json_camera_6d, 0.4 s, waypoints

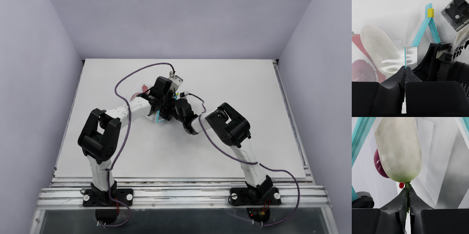R -102 -43 1098, -70 -41 59, 29 59 75, 4. L -64 -83 1054, 17 -26 95, 83 56 1, 1. Camera 967, 0 -50 -86
{"right": {"position": [-0.102, -0.043, 1.098], "rotation": [0.654, -0.699, 0.290, 0.294, 0.587, 0.754], "gripper": 0.004}, "left": {"position": [-0.064, -0.083, 1.054], "rotation": [0.533, -0.786, -0.312, 0.829, 0.559, 0.008], "gripper": 0.001}}

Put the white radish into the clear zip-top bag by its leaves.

{"right": {"position": [-0.105, -0.041, 1.092], "rotation": [0.633, -0.715, 0.298, 0.288, 0.575, 0.765], "gripper": 0.000}, "left": {"position": [-0.067, -0.083, 1.055], "rotation": [0.543, -0.783, -0.303, 0.826, 0.564, 0.020], "gripper": 0.000}}
